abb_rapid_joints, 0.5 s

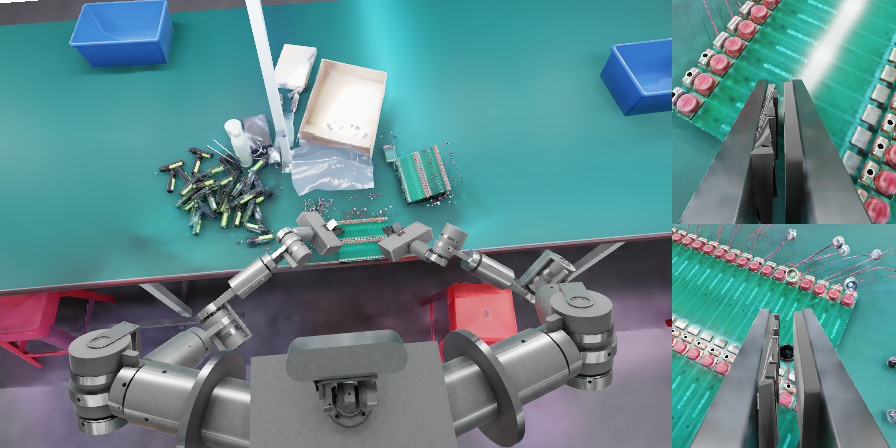R joints 132 -55 -139 -100 22 68 38, 532 -195 67, 68 36 -64, 44 -90 -3, 6. L joints 50 95 -46 -55 -23 50 6, 568 -29 20, 36 -61 -71, -86 -50 0, 3. Camera -105 10 1381, 46 -2 -89, -8 -100 -2
T_ROB_R: MoveAbsJ [132.4,-54.9,-138.9,-100.1,21.8,67.9,38.4], vmax, fine, tool0;
T_ROB_R: g_MoveTo 5.9;
T_ROB_L: MoveAbsJ [49.5,95.4,-45.8,-54.9,-23.4,50.4,5.8], vmax, fine, tool0;
T_ROB_L: g_MoveTo 2.8;

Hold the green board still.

T_ROB_R: MoveAbsJ [132.0,-55.0,-139.1,-99.9,21.3,67.3,38.8], vmax, fine, tool0;
T_ROB_R: g_MoveTo 4.0;
T_ROB_L: g_MoveTo 1.4;
